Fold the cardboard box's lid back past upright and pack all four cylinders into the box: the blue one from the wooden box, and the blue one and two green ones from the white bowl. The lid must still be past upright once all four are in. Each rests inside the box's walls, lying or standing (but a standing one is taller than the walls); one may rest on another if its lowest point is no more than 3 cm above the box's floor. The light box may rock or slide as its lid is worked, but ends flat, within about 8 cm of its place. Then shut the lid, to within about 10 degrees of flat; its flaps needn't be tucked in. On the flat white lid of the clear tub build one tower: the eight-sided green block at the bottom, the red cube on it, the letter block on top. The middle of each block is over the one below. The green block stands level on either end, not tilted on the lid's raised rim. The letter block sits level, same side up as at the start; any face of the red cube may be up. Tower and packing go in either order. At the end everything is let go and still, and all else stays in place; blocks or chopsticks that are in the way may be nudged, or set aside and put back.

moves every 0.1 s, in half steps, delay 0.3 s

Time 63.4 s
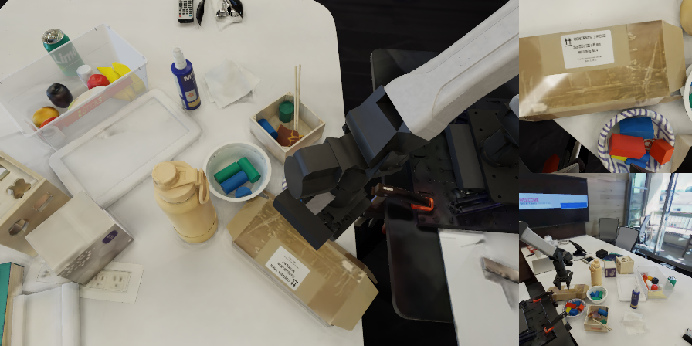C563 R531646310489599493434498575054

R520534491501490487500
R518534493503490486500
R516526496501492490500
R514520497500494492500
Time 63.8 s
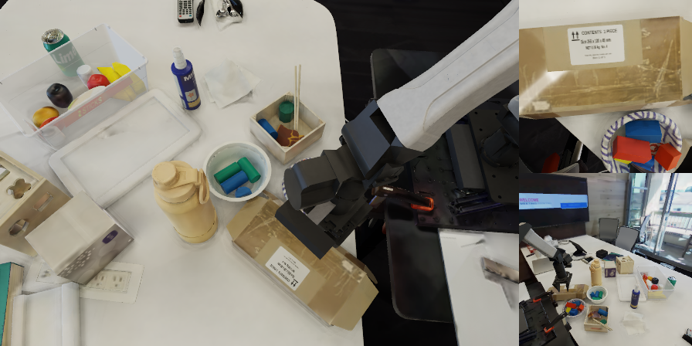C563 R532649309492599494431499573054

R516516499501496493500
R516516499501496493500
R516516499501496493500
R516518499501496493500
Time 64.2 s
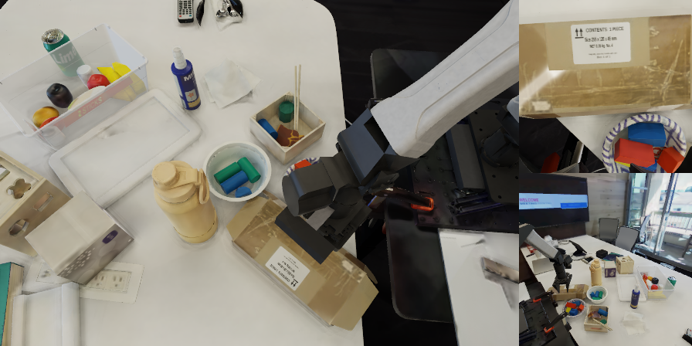C563 R532651308494600494429500571054

R514516500501498493500
R511512500500498494500
R508506500
R506502500
R504502501
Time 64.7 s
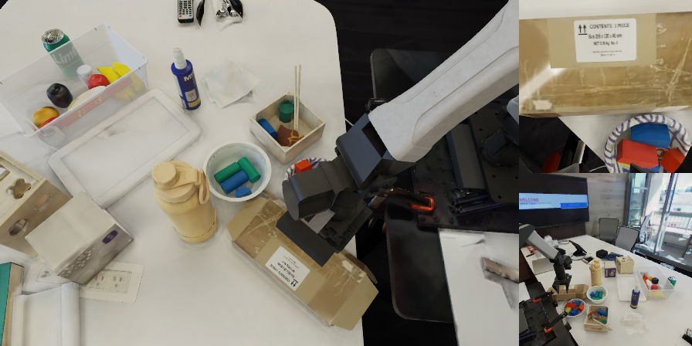C563 R533653308496600495429501570054

R504502501
R504502501
R504502501
R504502501
R504502501
R504502501
hold
R504502501
R504500501
R504500501
hold
R504502501
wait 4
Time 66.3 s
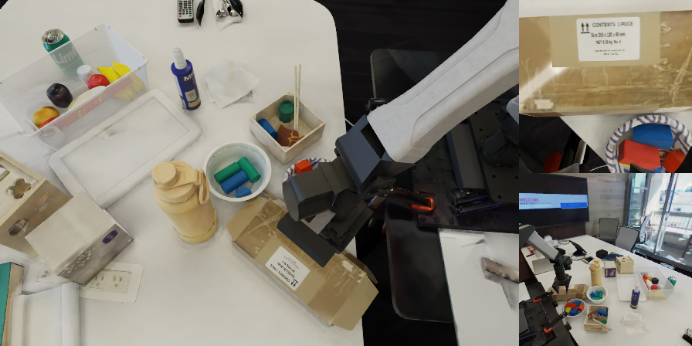C563 R534654308497600494428502569054

hold
R499528496
R496558490500504500500
R500582489
R498580476501512496500
R489568460501518499500
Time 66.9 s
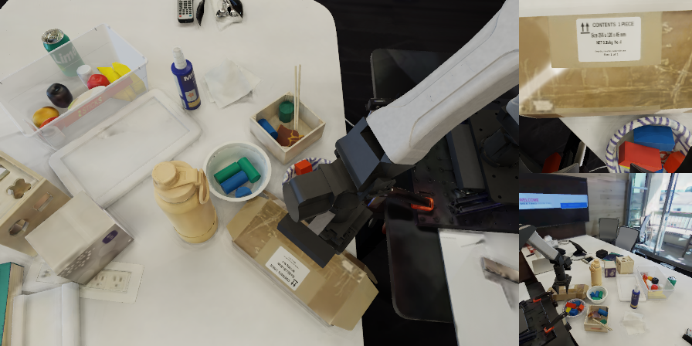C563 R533656307497600494428502569054

R470538445500524503500
R443510432499528507500
R429492427497530511500
R432490427497532511500
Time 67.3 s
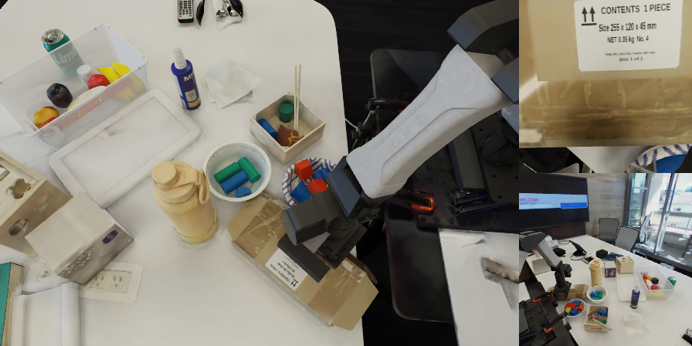C563 R536669305501600496429504571054

R443494429500532508500
R449496432500532506500
R446490432501532507500
R445484434500532508500
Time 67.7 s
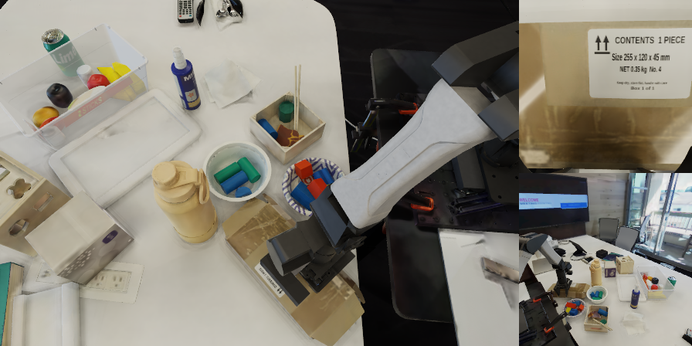C563 R530672295500600495437504577054

R452448446499524510500
R462416462500518508500
R470412459507506521500
R467412442513496541500
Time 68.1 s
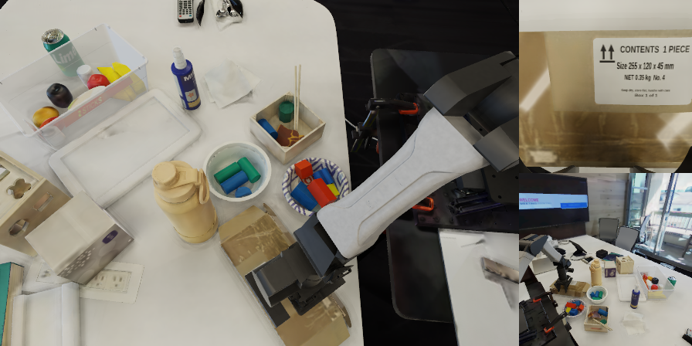C563 R526671284500600496448504585054

R467408428517488551500
R473408428520486554500
R474416441523490554500
R472420446524492555500
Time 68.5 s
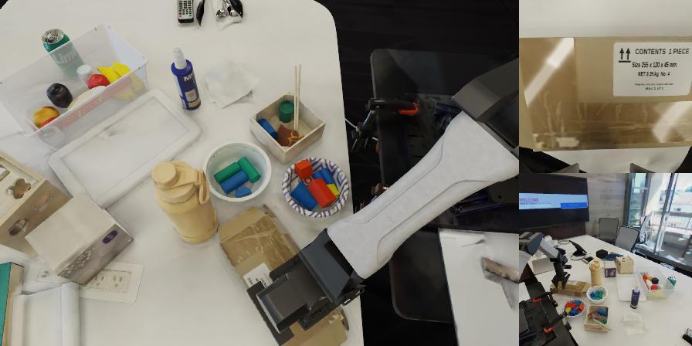C563 R527664278497600503447496585054

R470424445523492556500
R467424439521490558500
R467430436520490556500
R471442438520490556500
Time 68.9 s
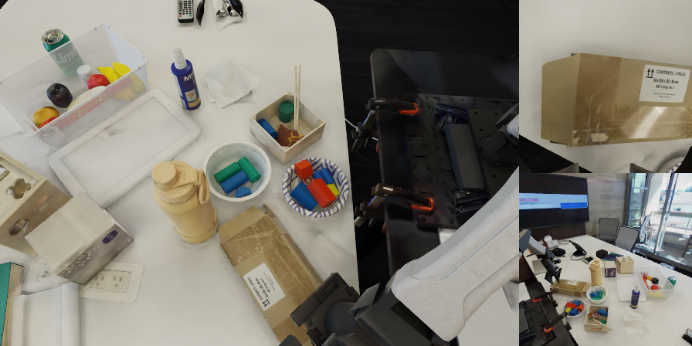C563 R530657268476596515439473575054

R477464441523490554500
R483486446526488551500
R487506448527488549500
R487510445526488551500
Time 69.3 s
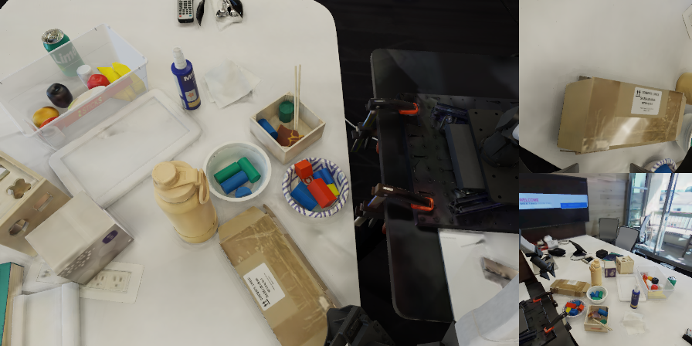C563 R530649257452585521440451563054

R484510439521486552500
R484510436521486552500
R487508439523486551500
R487506445521486547500
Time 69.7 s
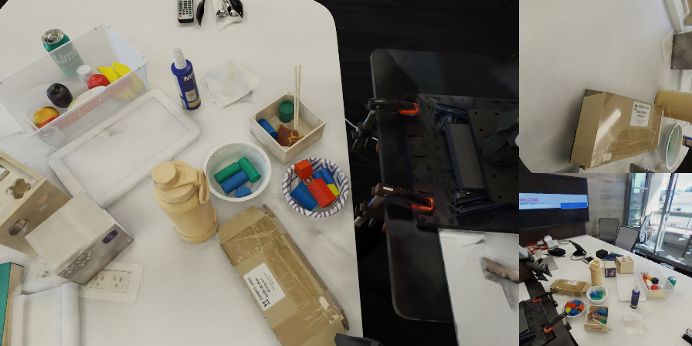C563 R532653248433569527446430547054

R486498458516490538500
R486496475511496528500
R484496487506500523500
R486500492501502518500
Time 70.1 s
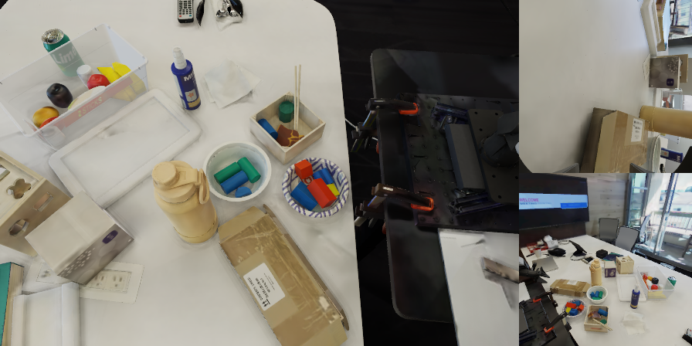C563 R534659239418551527458415533054

R489502492500502514500
R491504489497500511500
R494502486496500510500
R496502487499500510500
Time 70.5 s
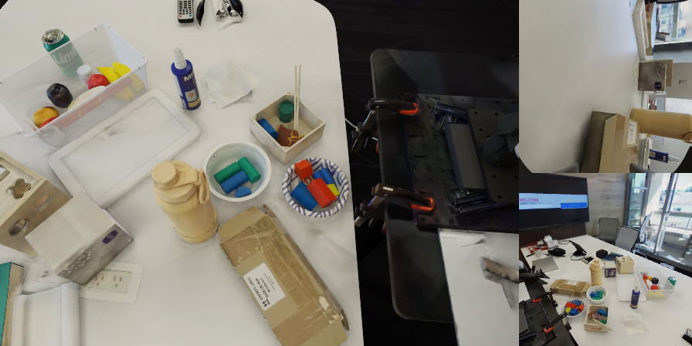C563 R534662239414542528465410526054

R497508492500502508500
R494506492497502508500
R493498490494502509500
R491490486494502509500
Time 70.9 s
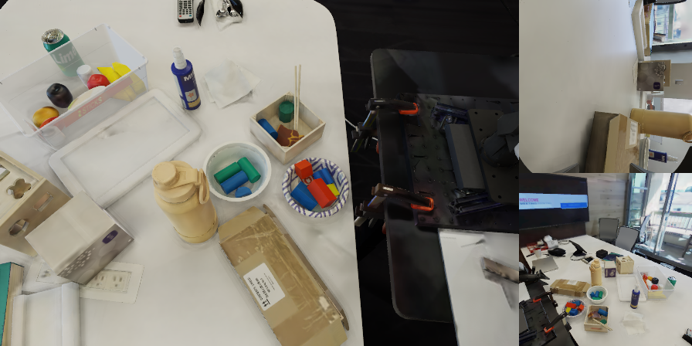C563 R534663239413540528466409526054

R491490486493502507500
R493490484493502507500
R491492486493502507500
R494492489494502506500
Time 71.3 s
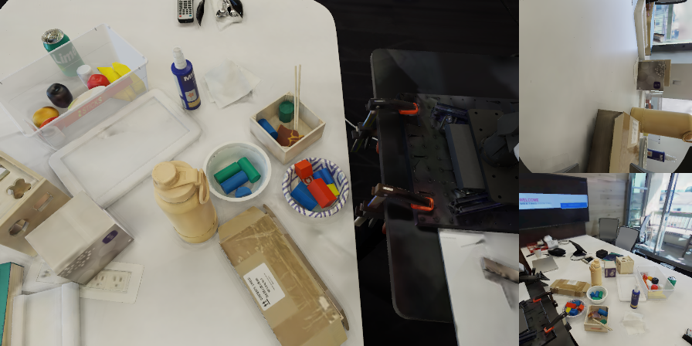C563 R535665240413539529467409523054

R496496496
hold
hold
hold
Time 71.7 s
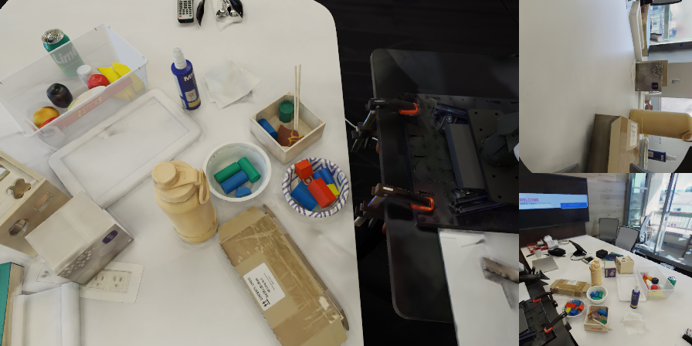C563 R534664238412538529469409526054

hold
hold
hold
R486500520499502501500
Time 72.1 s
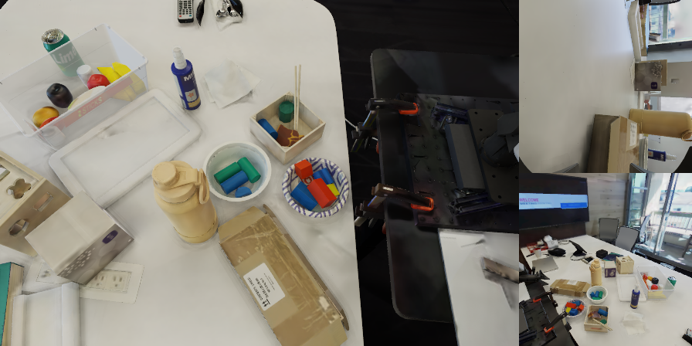C563 R534664238412537529470408527054

R476500535499504501500
R475498551504506499500
R471484555507506499500
R470472535501506501500
R473462521
R476458510499504501500
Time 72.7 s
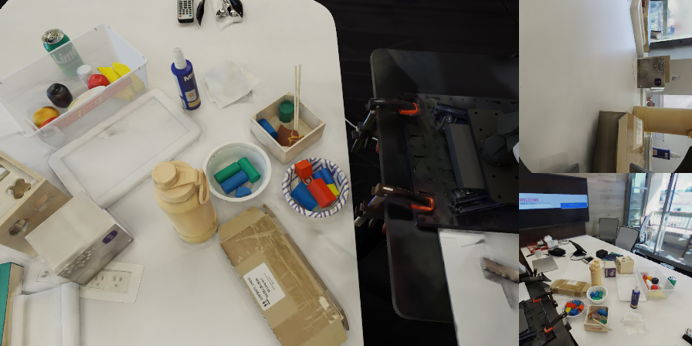C563 R533668242412537530471409528054

R476458510
R476458510497506500500
R476458510
R477460509496506501500
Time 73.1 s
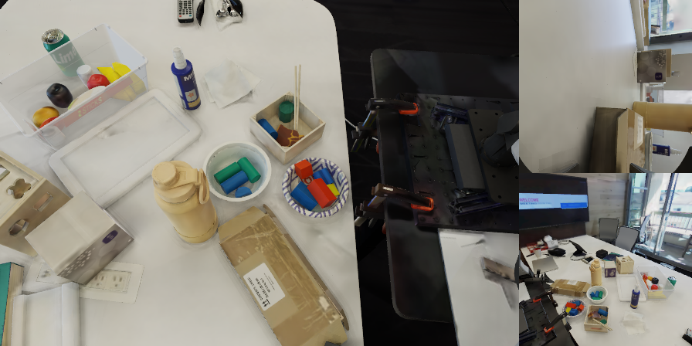C563 R530670247413537533472408528054

R480460503496504501500
R484460499
R487460496
R489460494
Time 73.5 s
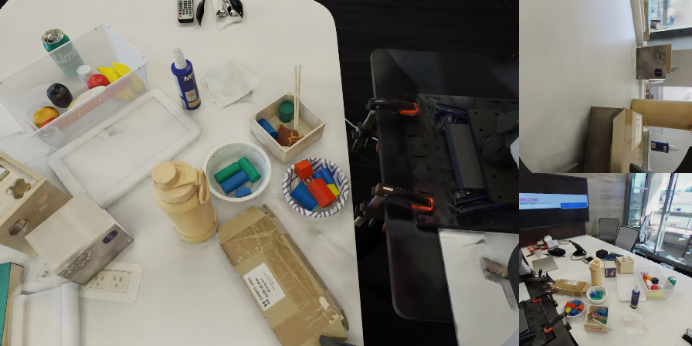C563 R527669250414537536472408527054

R489460494
R489460494
R490466496
R494478500
R500496506
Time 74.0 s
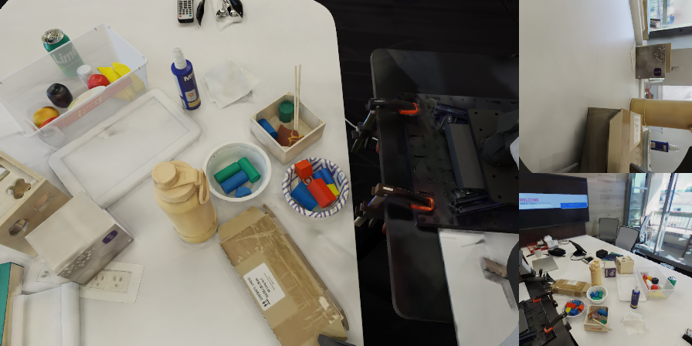C563 R527668250414537536473408528054

R504506507
R503508506
R501506501
R501506501
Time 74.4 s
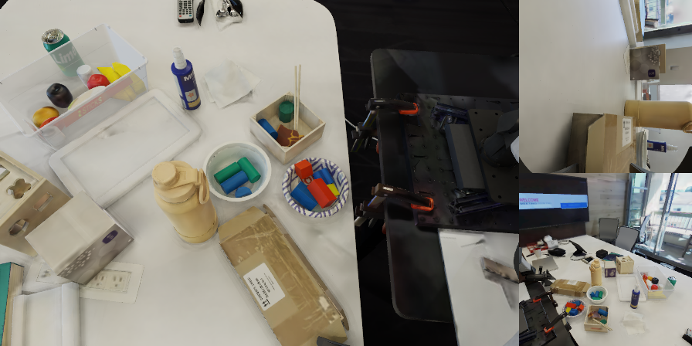C563 R525663249414537535474408530054

R500506500
R500506500
R500506500
R500506500
R500506500
R500506500
R500504500
R500504500
R500504500
R500504500
R501504501
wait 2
R501504501500500500460
R501504501500500500460
R501504501500500500461
R501502501501500501482
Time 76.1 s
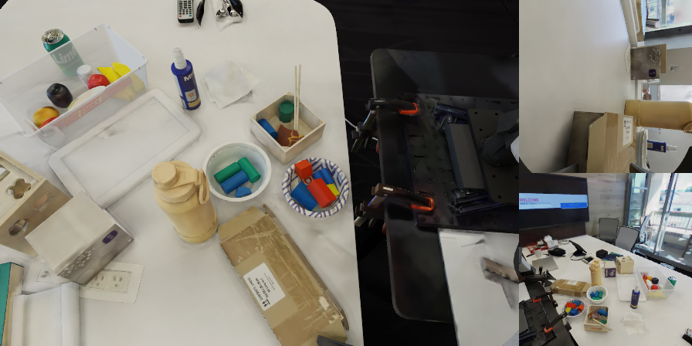C563 R526664249414537535473408530047

hold
hold
R501504501
R504494501510498487500
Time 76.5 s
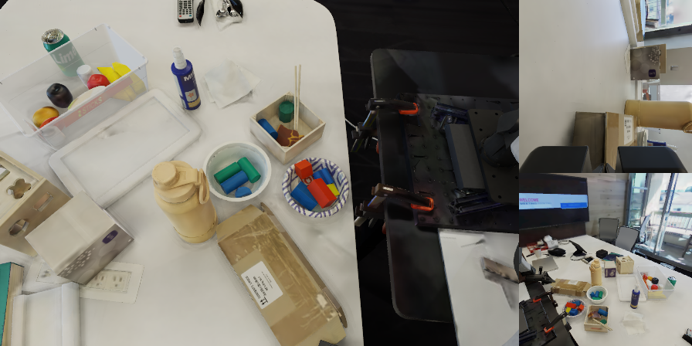C563 R526664249414537535473408530001

R506484500518496476500
R507478496521494467500
R504476487517494463500
R504478484518492465500
R506482483520490466500
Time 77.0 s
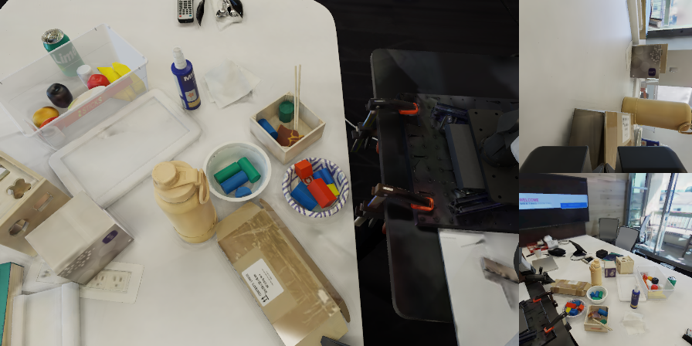C563 R526663251415538538469408523001

R506484483521488467500
R507484484524486467500
R508488486527484467500
R508490486530482470500
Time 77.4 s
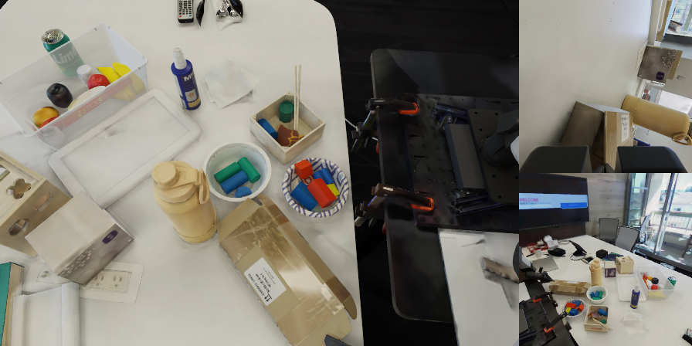C563 R527660250422547542452413507001

R508494486532480473500
R510498487535480473500
R513500487537478472500
R515502484537478472500
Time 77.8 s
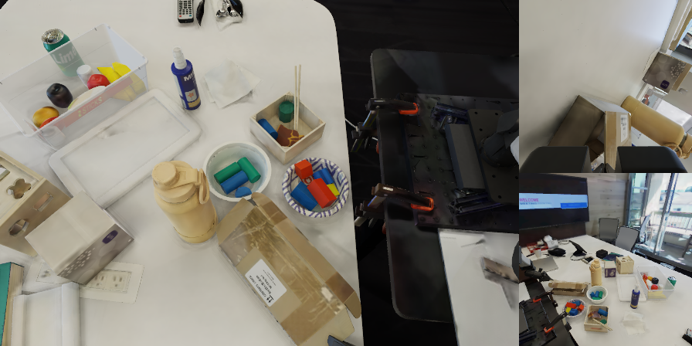C563 R527658250427551545439421492001

R514506486524484479500
R513510484513490484500
R513512487506494489500
R513512487501496490500
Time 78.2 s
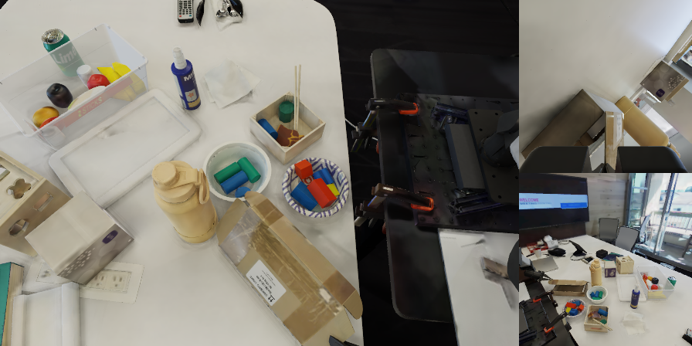C563 R528656249429551549433432472001

R513512487500496492500
R513512487500496492500
R514512489500496492500
R511512491499498493500
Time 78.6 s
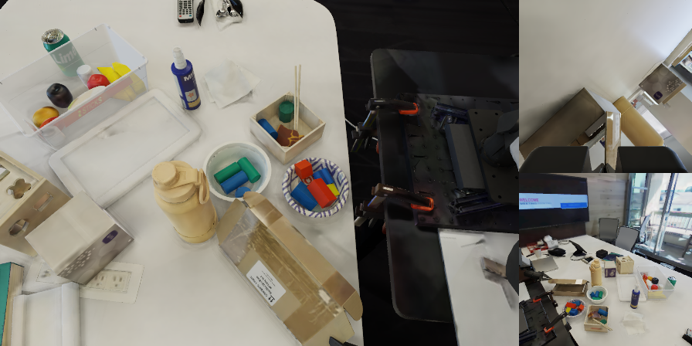C563 R528656249429550549432434468001

R508510494
R504510499
R504510501
R504508501
